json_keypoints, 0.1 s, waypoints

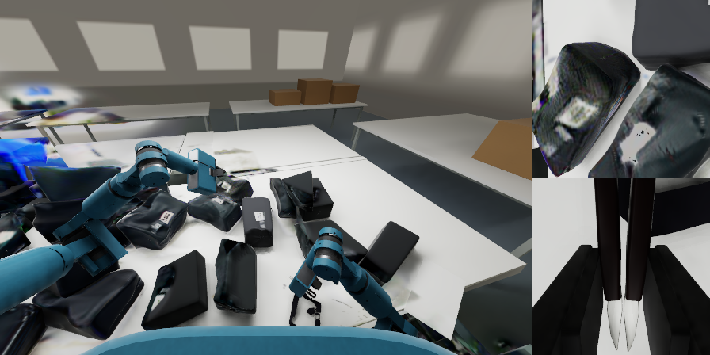R 354 -118 61, 10 13 -99, -79 62 0, 14. L 620 178 317, 59 -38 -71, -80 -14 -59, 70. Base. Camera 56 2 713, 83 0 -56, 0 -100 0
{"right": {"points": [341.4, -133.9, 179.3, 367.1, -128.6, 61.0, 340.0, -107.3, 61.1]}, "left": {"points": [549.0, 224.2, 402.9, 583.4, 171.9, 290.9, 655.6, 184.2, 343.8]}, "base": [0.0, 0.0, 0.000]}

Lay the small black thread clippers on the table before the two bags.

{"right": {"points": [294.2, -98.0, 216.0, 314.7, -83.0, 98.3, 297.0, -73.8, 98.1]}, "left": {"points": [548.3, 224.1, 402.7, 582.2, 171.0, 290.8, 655.4, 184.1, 344.2]}, "base": [-0.1, -0.1, -0.001]}
